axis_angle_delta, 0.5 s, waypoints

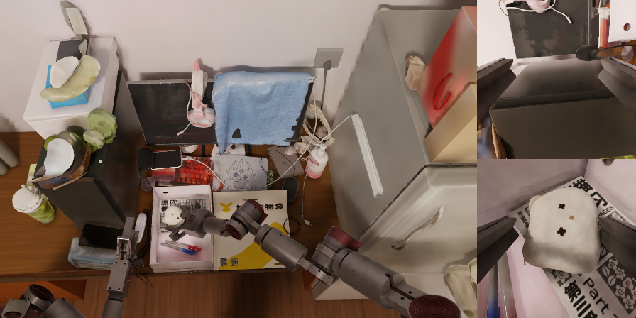R 464 169 50, 38 59 -71, 83 -55 -1, 79. L 373 259 260, 99 -11 -5, -4 8 -100, 82. Camera -24 -15 1322, 49 -3 -87, -4 -100 1

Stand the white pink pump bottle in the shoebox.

right position: -0.4 -0.6 2.9; rotation: 0.15 -0.44 -0.88 1.2; gripper: 8.0
left position: 0.0 0.0 0.0; rotation: 0.43 0.89 -0.13 0.1; gripper: 8.3
